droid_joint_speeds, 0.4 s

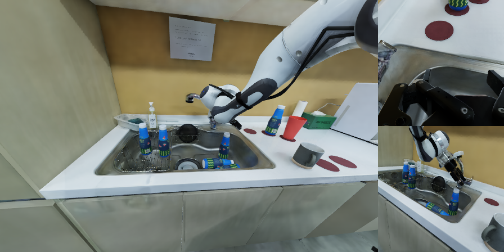R joints 10 37 4 -90 -58 113 -57, 719 -15 91, 20 -75 -63, -97 -22 -5, 88. Camera 122 382 379, 89 -13 -43, -12 -99 5

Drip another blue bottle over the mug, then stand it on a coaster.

[0.13, 0.20, 0.02, 0.08, -0.06, -0.03, 0.09, 0.00]
